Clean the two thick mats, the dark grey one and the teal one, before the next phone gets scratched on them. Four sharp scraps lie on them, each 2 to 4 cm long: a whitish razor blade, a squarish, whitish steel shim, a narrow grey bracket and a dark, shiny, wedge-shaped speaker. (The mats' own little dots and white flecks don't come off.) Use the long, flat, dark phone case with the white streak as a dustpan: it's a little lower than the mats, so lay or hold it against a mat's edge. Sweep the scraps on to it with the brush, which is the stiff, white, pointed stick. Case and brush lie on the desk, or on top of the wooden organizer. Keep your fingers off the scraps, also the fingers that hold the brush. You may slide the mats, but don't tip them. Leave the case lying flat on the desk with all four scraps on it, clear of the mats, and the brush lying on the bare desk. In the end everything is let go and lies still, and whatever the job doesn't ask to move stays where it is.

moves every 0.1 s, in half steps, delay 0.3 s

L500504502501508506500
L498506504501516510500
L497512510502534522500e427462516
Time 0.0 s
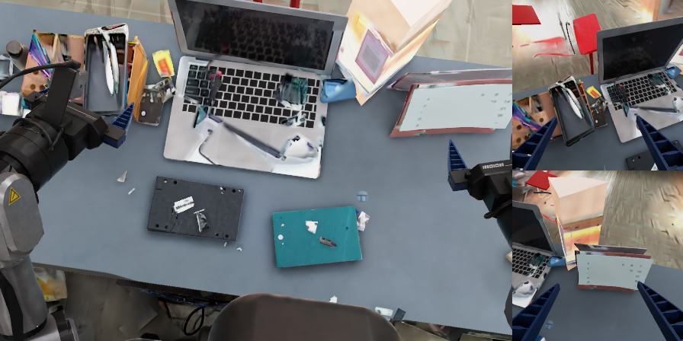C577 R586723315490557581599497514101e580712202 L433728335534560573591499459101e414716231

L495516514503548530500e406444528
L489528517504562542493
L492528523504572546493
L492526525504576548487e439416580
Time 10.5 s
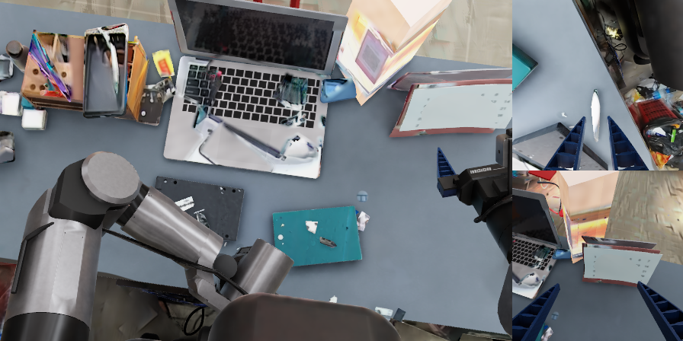C577 R579727311487564576598496520101e582712203 L481781265488599510449503414027e437684283

R389544449467474489484e530480550 L425444601517424468513
R387546448469472489476e554458562 L417450604517422468522
R393548447469470487484 L417452606517422468516
R393552445475472488476 L417452606517420468525
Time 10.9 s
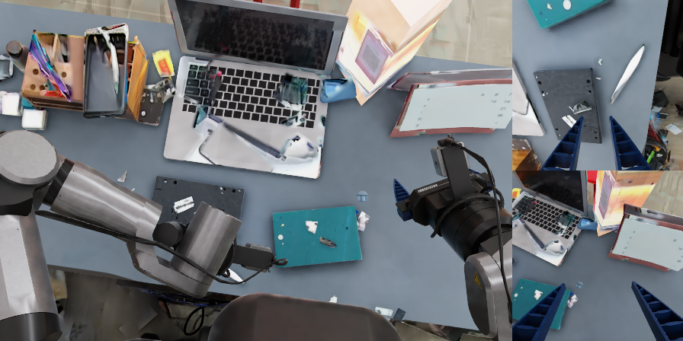C577 R558737300481582555593497536079e588707208 L469769283501598519494519402039e415671283

R395552449481474492484 L415452606517420468517
R395556447488474495479e485498554 L415460608517422470525
R397556451494476497487e471512541 L413466610517422470517
R395560447496476498493 L413476608517422468524
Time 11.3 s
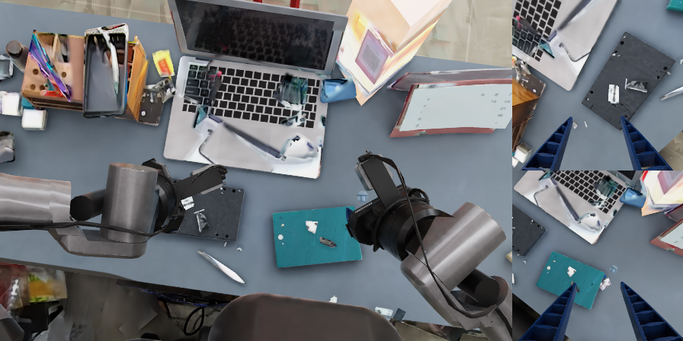C577 R536748289479591535585500553050e593702221 L452759305509594533553524419069e393661272

R393562447498478500500 L411486606517420468516e472524460
R393562445498478500500 L418498596516428473509e481548466
R393564443498478500500e448524525 L427506585514434475500
R395562445498480500500e448518529 L449508561508452481500
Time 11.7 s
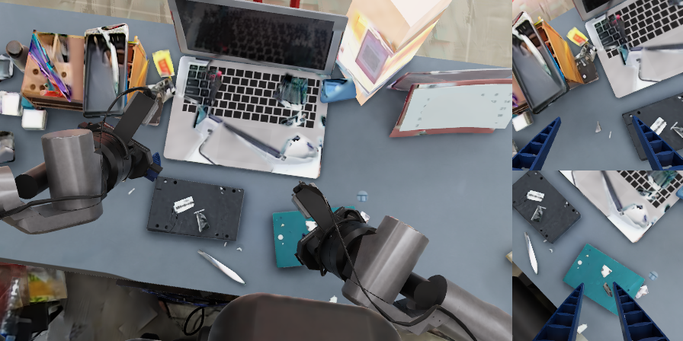C577 R516760280476592529575499566037e586705227 L435753327506586550593514465099e385660263

R401560450500478498500 L461506542507464485500
R412550456500482500500 L482504520503482492500
R428542462500486500500 L494504503500494498500
R452530474500490500500e472502521 Le503528488
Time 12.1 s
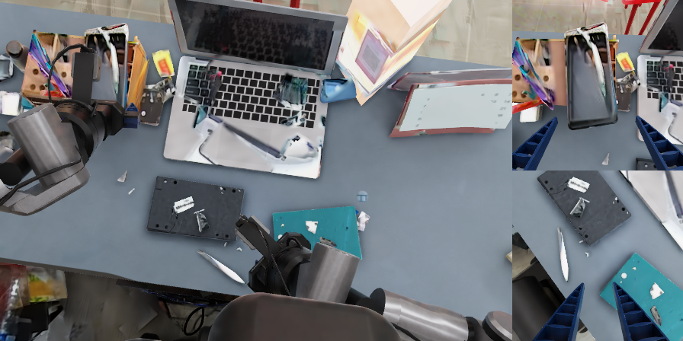C577 R497771270472593525567500574037e576710230 L425754340499582557600502498100e383669258

R468520481498492500500e484494527 Le505536484
R488508495
R494502499
hold
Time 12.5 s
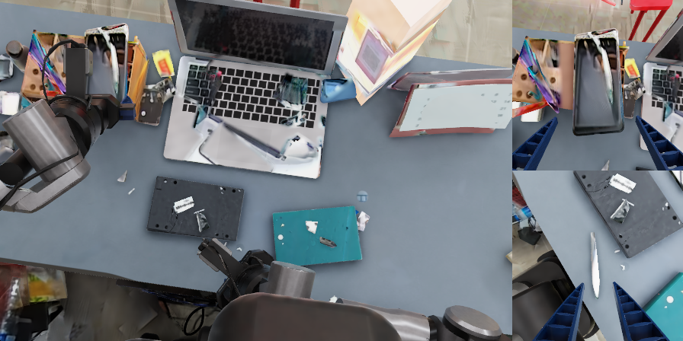C577 R484779264470593522559500580037e567713232 L423754342498582558600501503100e383675256

hold
hold
hold
hold
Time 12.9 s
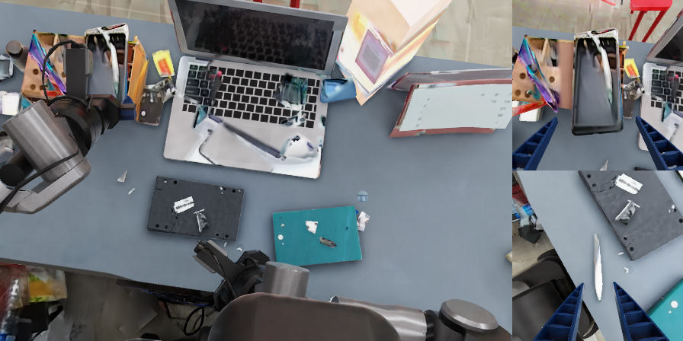C577 R483779263470593522559500581037e567713233 L423754342498582558600500503100e383677255

hold
hold
R500516500 L501514506
R502532500 L499528512
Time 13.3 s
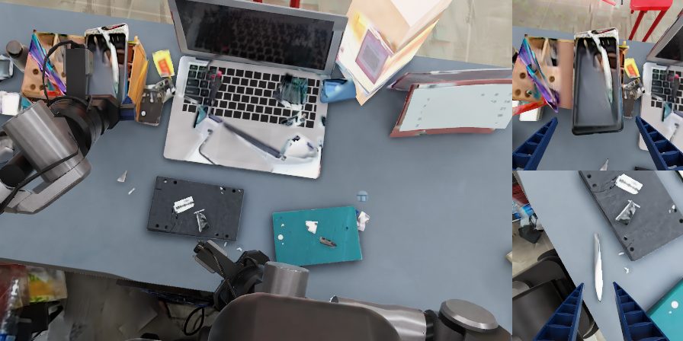C577 R483779263470593522559500581037e567713233 L423754342498582557600500503100e384678255

R506542497 L501538510
R504544498 L501540506e521556484
R504532498500502500483e501496510 L502530502e520558478
R502520498500502500483e501492516 L500524498
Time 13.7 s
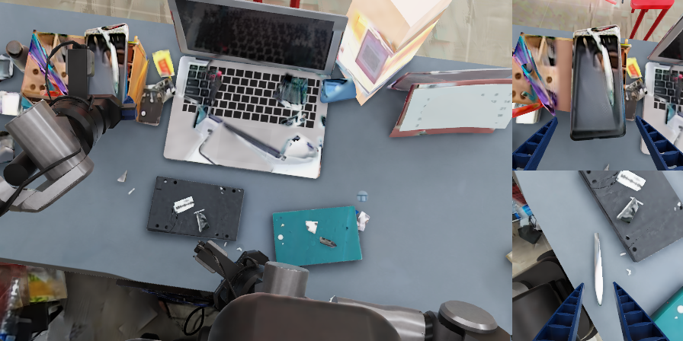C577 R483784263469593522559500581037e567713233 L423759343497582557600501504100e386681254

R504510504502498498490 L498510500500498498460
R504504502 L498504500500500498460
L500500500500500500460
L498500500500500500460e502508496
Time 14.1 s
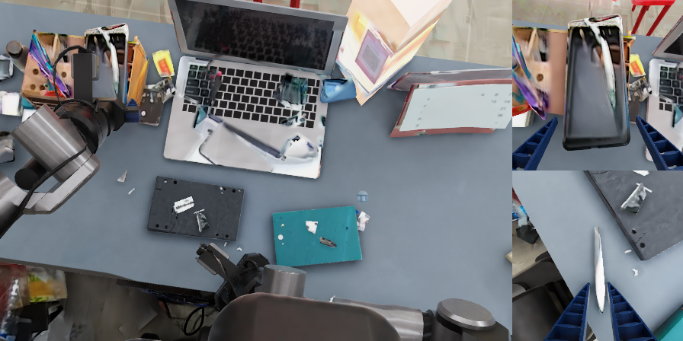C577 R483789263470593522559500581021e567713234 L423763343498582557600500503087e388688252

L498498500500500500460
L500500500500500500460
hold
hold
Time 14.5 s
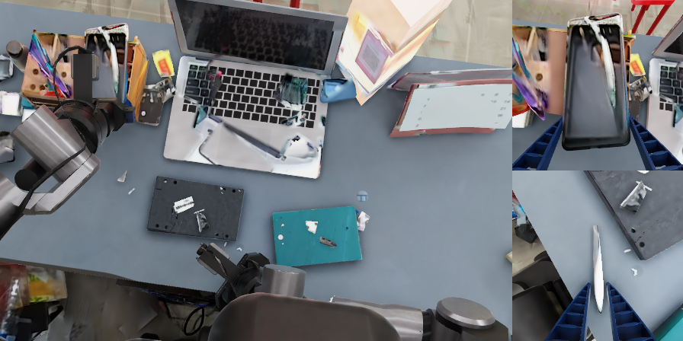C577 R484789263470593522559500581021e567713234 L423763344498582557600500503081e388689252

hold
hold
R500500500500500500495
R500500500500500500495
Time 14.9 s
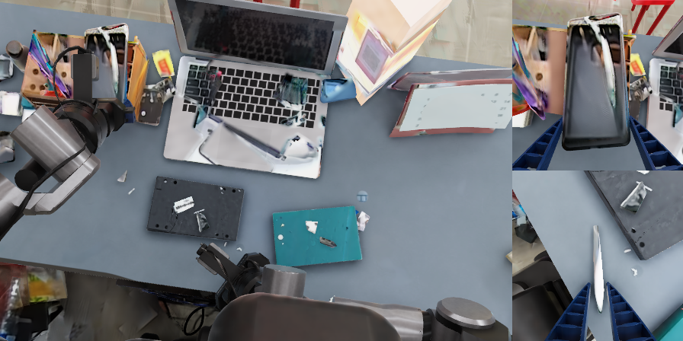C577 R484789263470593522559500581021e567713234 L423763344498582557600500503081e389689252

R500500500500500500495
R500500500500500500495
R500500500500500500495
R500500500500500500495
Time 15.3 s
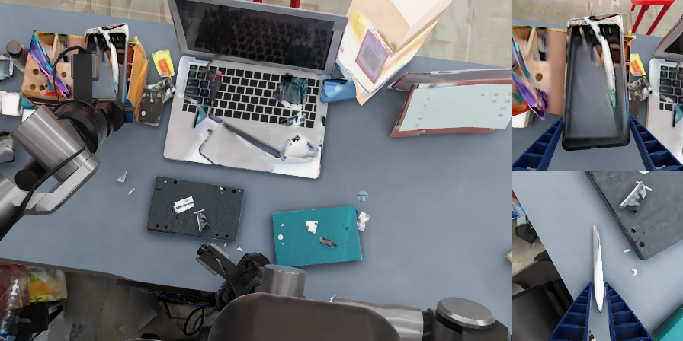C577 R484789263470593522559500581016e567713234 L423763344498582557600500503081e389689252

R500500500500500500495
R500500500500500500495
R500500500500500500495
R500500500500500500508
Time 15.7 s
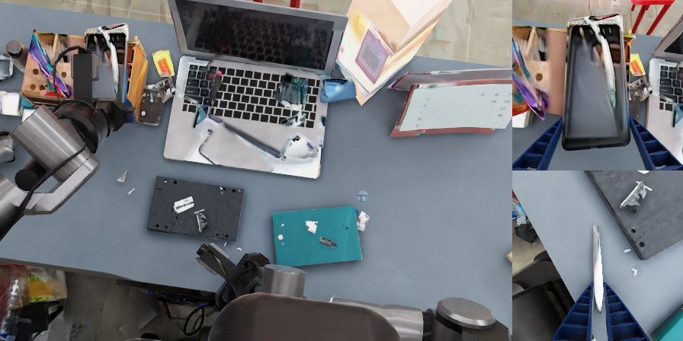C577 R484789263470593522559500581012e567713234 L423763344498582557600500503081e389689252

hold
hold
hold
L500492496
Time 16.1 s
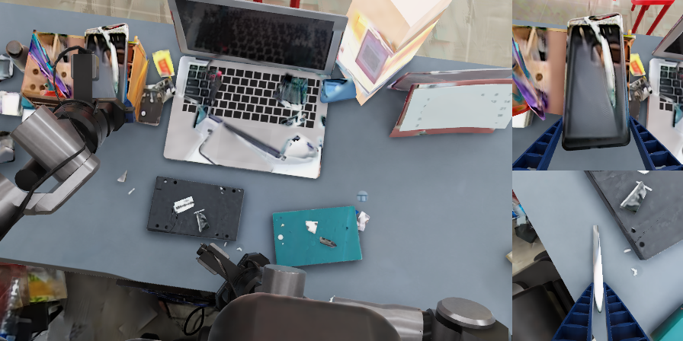C577 R484789263470593522559500581012e567713234 L423763344498582557600500503081e388689252

L499484490500502500490
L493478466500514500490
L485478443500526500490e455470442
R500490500e504490518 L476484408500542500490e438442415
R500480500e504488524 L474490384500552498490
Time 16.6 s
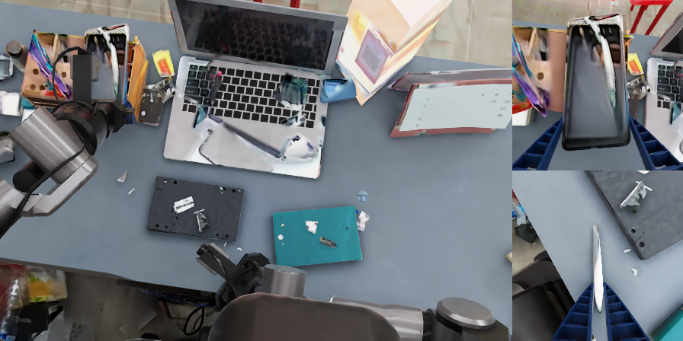C577 R484789263470593522559500581012e567712235 L424761341501582557600500499081e385685248

R499468516502496500500 L472502368500562502490
R500462528500492500500 L476508366500566502490
R502464564500482500500 L492522380496560500490
R503480554502486500500 L483518423496538502490
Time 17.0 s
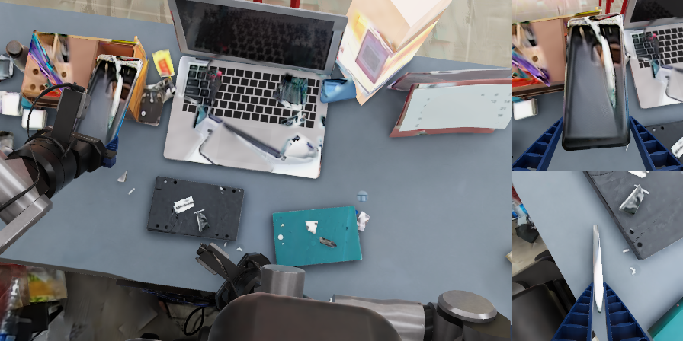C577 R484786263470593522559500581012e567711238 L421758323520581556594500467081e376673237

R506484574504484500500 L487514445501528506490
R501492540500486500500 L490508459501522506490
R505492536 L495510470496514500490
L493500493499510494490e490530457
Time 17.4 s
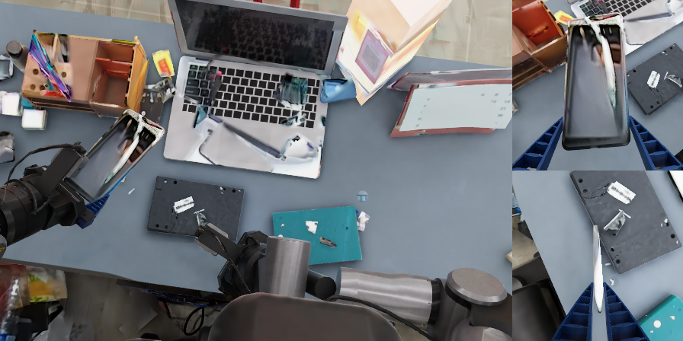C577 R484781271468593517549501587012e568706245 L419761303538581544575501434081e372652237

R502500542498486500500 L499514466499532492490e487570421
R502500542498486500500 L497512460499528492490e489560425
R507494582504486498500 L498524428499548492490e495568424
R502500564500480498500 L507538421501564494490e505578445
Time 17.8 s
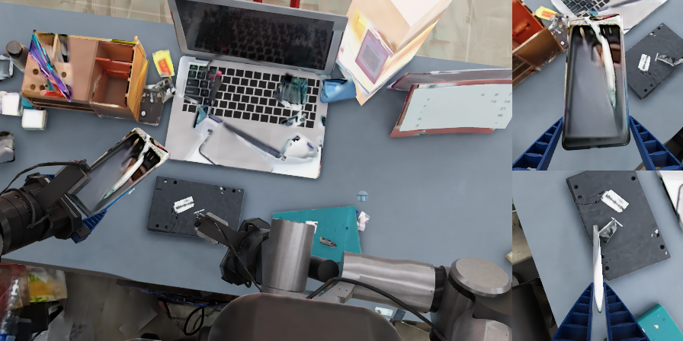C577 R484781277466593513541502591012e568702250 L420764297542583538564502423081e372654235

R504496572502486500500 L517550420500570496490
R499498534502494500500 L533550441500562498490
R499498514 L542552452500558500490
R496498500 L555550461500546498490
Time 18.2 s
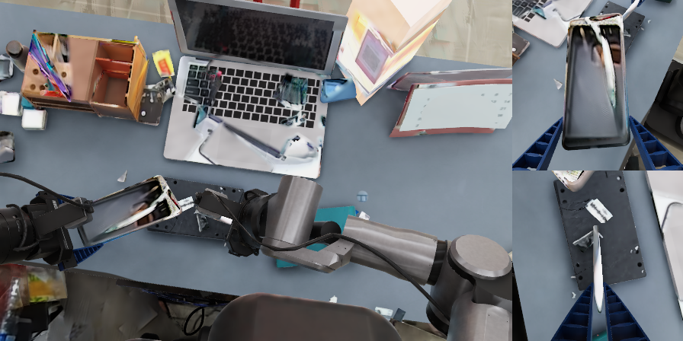C577 R485780290466593510530501596012e566697256 L421771281556581515526501403081e372667226

L562546473500534498490
L555534481500518498490
L543524490500506500490e514532501
L522512496
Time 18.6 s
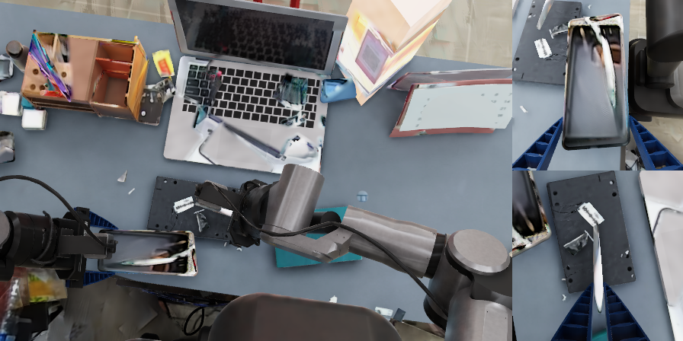C577 R485780292466593511530500595012e565696257 L431781272558581496492501400081e376678229

L512502499
hold
hold
hold
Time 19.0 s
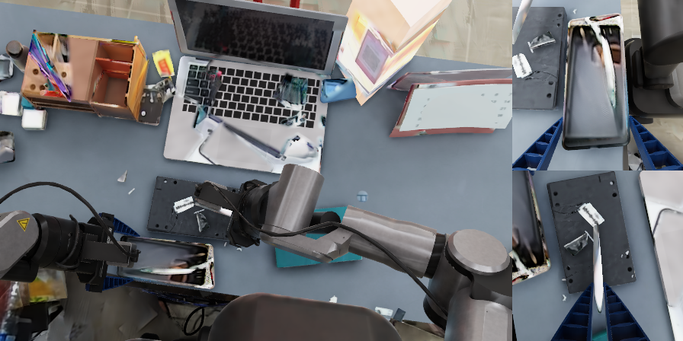C577 R485780292466593511530500595012e565696257 L436784271558581494489501401081e378684230

R504508498 L502508504
R506514497 L503516510
R510522495 L503520514
R510526495498500498500 L503520516
R508522495 L503512514
R502514498 L501504512
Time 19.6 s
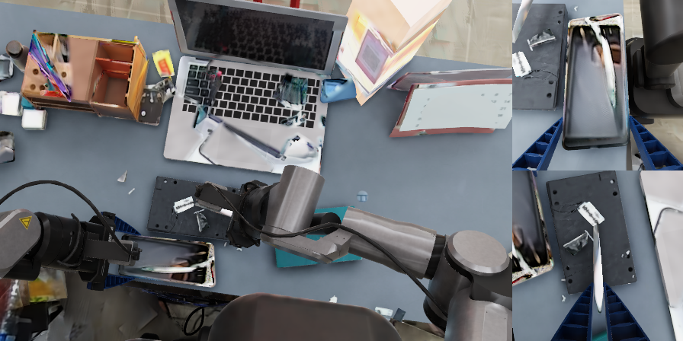C577 R486782291466593511530499595012e565697257 L437787273558581494490501401081e379686231

R497508490 L501502506
R496504482
R489502463
R486502449
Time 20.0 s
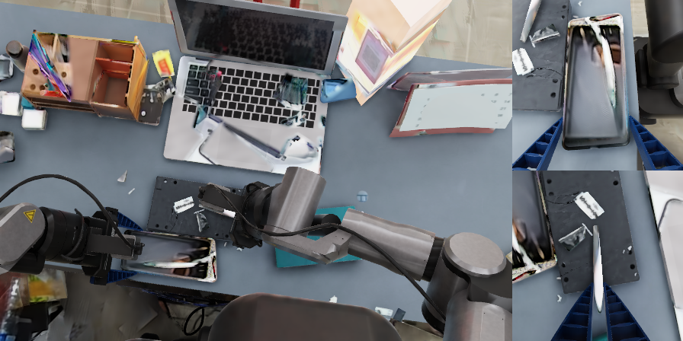C577 R487784291467594511530500595012e565698256 L437788275558581494489500401081e381688232

R482502437
R480502435
R480502437
R483502441
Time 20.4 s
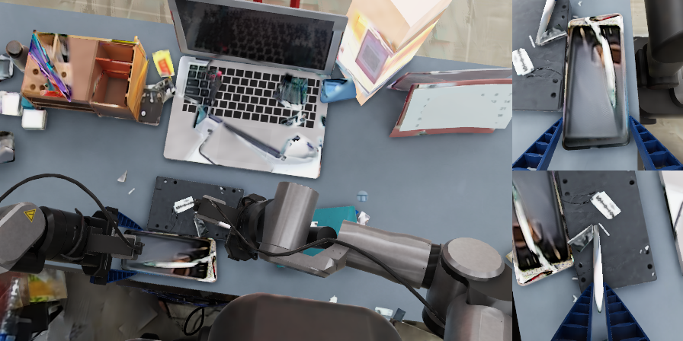C577 R484784283467594511530499595012e565700254 L437788275558581494489500401081e381688232

R488502457e496520476
R491504471e496516480
R495492492
R498480504
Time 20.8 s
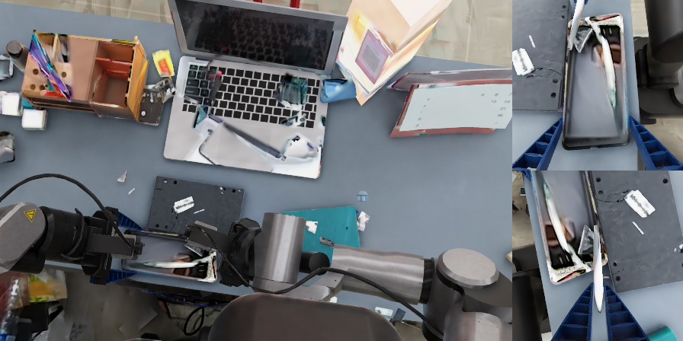C577 R481785273467594511530500596012e565703250 L437788275558581494489500401081e381688232

R496478547
R493482581500498498500
R490486615
R485492624500498498500
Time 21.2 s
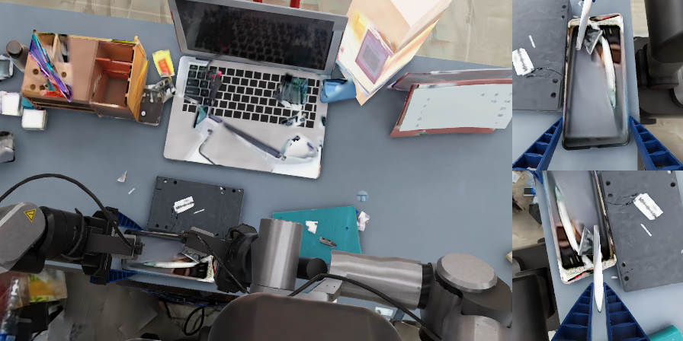C577 R480782274467594509529501596012e563703251 L437788275558581494489500401081e381688232

R489496607
R491496585502500498500
R496498543
R497498514
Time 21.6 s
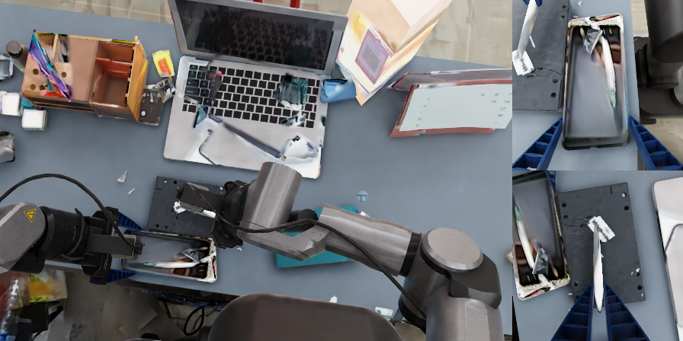C577 R478781293468594508527501596012e556698258 L437788275558581494489500401081e381688232

hold
hold
hold
R500512496498506502500
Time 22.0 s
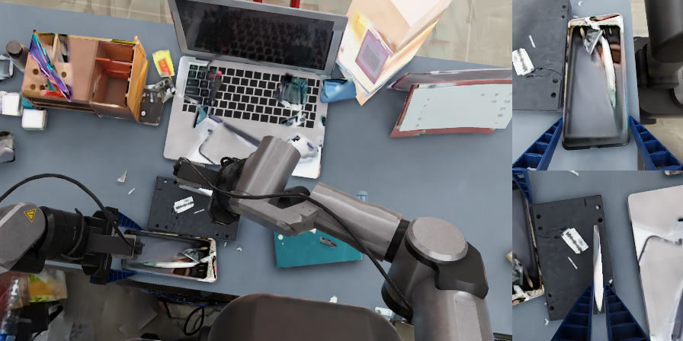C577 R477780301469595509527499596012e551695261 L437788275558581494489500401081e381688232

R501522494498510502500
R503526492498508500500
R501522494
R497512490
R496506482
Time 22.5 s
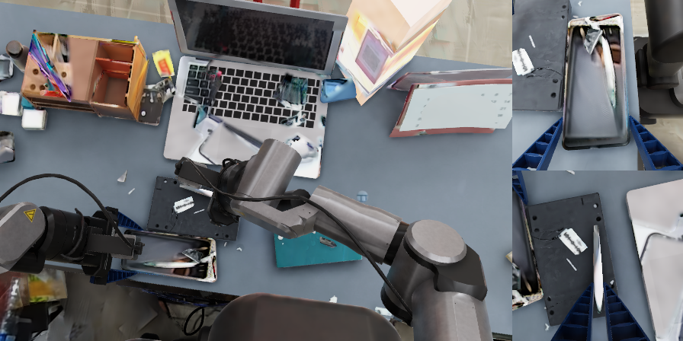C577 R477783301468594510531501595012e551696260 L437788275558581494489500401081e381688232

R489502461
R485502447
R483502439500492500500
R483504439500486500500e508502497
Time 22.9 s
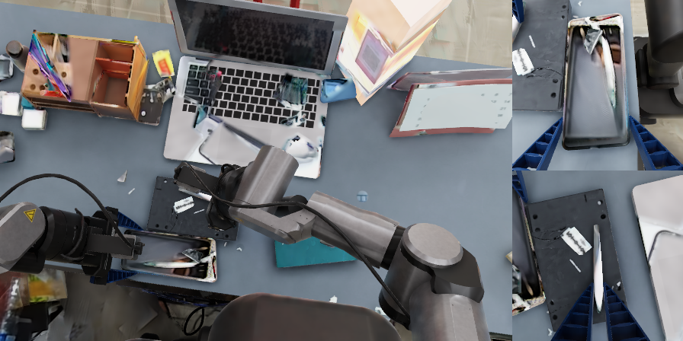C577 R476785297468594510532501595012e551698259 L437788275558581494489500401081e381688232

R487504443500476500500e506496503
R491502449500468500500
R497502462498478498500
R498502474498488498500
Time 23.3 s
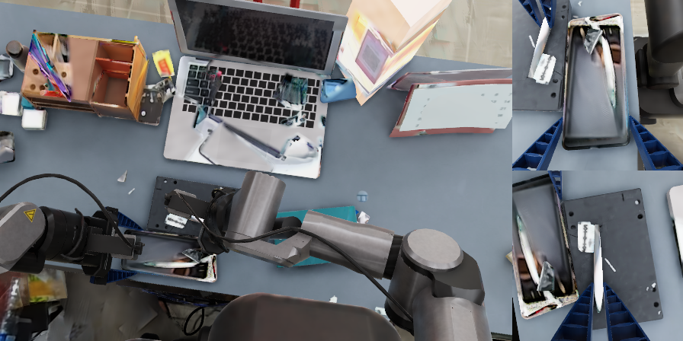C577 R472785286467594507522500597012e552699258 L437788275558581494489500401081e381688232

R499494486500494500500
R499488494
R511474513
R518460526
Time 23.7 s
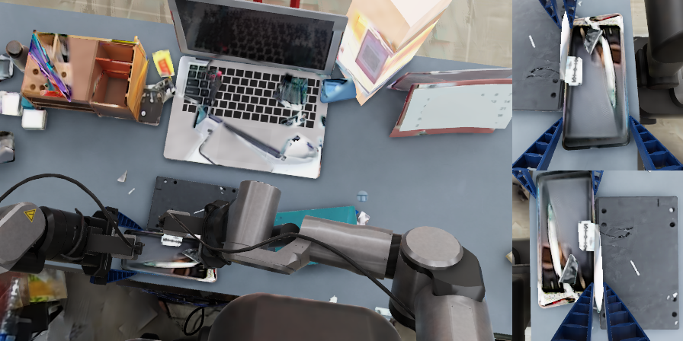C577 R471784280467594503511501599012e553698259 L437788275558581494489500401081e381688232

R519466530
R516476527
R511490515
R505496508
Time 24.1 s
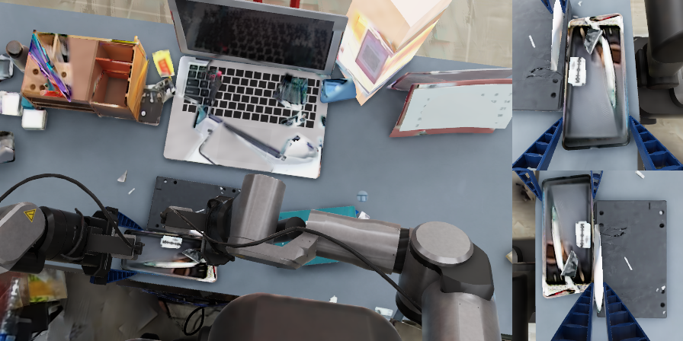C577 R473778284467594503511501599012e555696260 L437788275558581494489500401081e381688232

hold
hold
R514500505500498500500 L499494494
R529500510 L501490488
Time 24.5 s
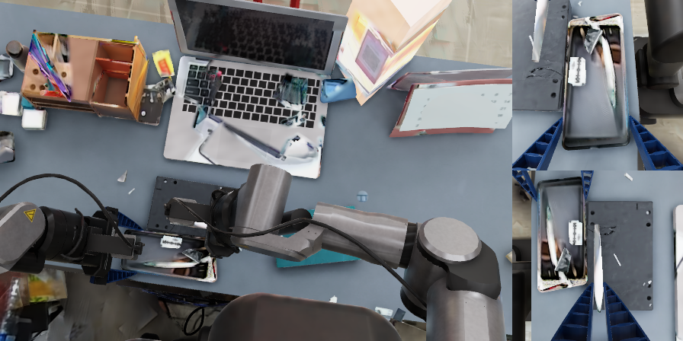C577 R475777285467594503511501599012e557694261 L437788275558581494489500401081e380687232

R556502519500494498500 L514484473
R577502525500492498500 L529482461500498500490
R605504535500490498500 L557482445500496498490
R620504536500488500500 L576486433500494498490
R631506531500490498500 L600490431500492498490
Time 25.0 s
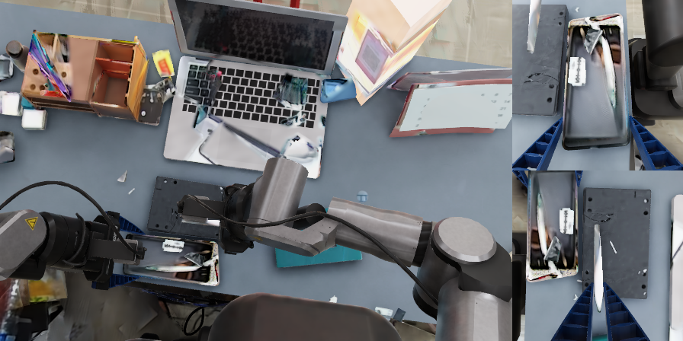C577 R485778288468595501506501600012e564692260 L440786270558581495491501400081e379686230

R633506527500490498500 L612494432500492500490
R634506516500490498500e571490462 L629494440500492498490
R635506508500490498500e566492456 L632494450500490496490e559584439
R616506494498492498500 L634492466500490496490e579592439
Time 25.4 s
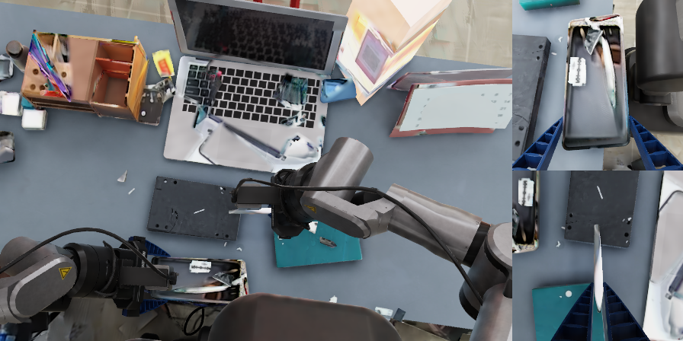C577 R509778294468595498495501600012e579688257 L458785258558582499498501400081e381688223

R604506493500494498500 L633492480500488496490
R570504492 L620492496502490498490
R550504494498498498500 L604494499500492498490
R520502496 L575496506500494498490
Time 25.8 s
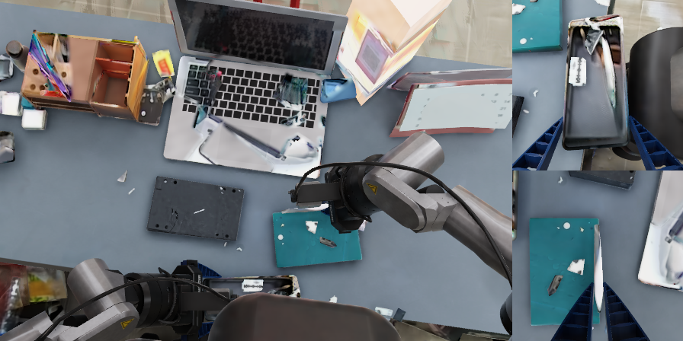C577 R533779295469595495487500599012e589685251 L485784251558581504506501400081e394703215

R510502499 L551498506
L522500502
L508500499
hold
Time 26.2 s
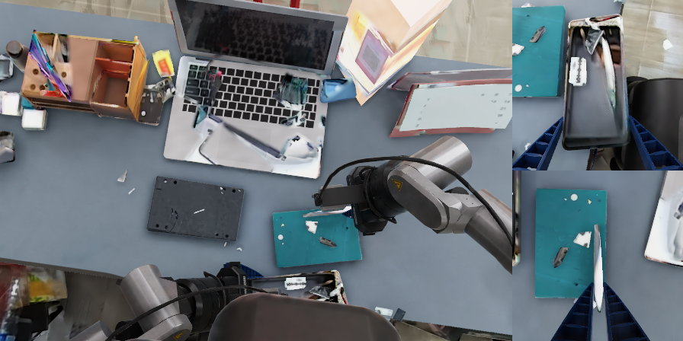C577 R539779294470595494486501599012e593684249 L501783252559581507510501401081e406713212

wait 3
R500506502 L501508506
R500514504 L501516510
R496520502 L501518516
R496524500 L502518520502498500490
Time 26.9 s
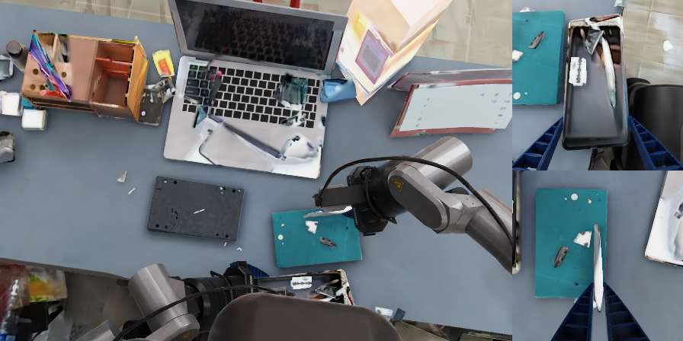C577 R539780294470595494486501599012e592684249 L502784252559581506510501400081e409714213

R498520500 L502510518
R500514500 L501504512
R499506492 L501500508
R499502484 L500498504
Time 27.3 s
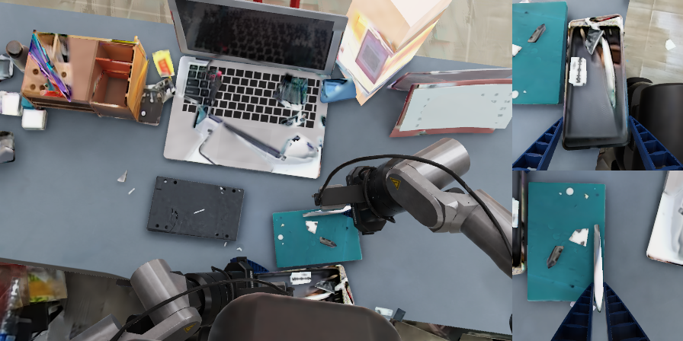C577 R539783295470595494486502599012e591686249 L502787254559581507511501401081e409715214

R503502464
R506504449
R509502441
R509502437
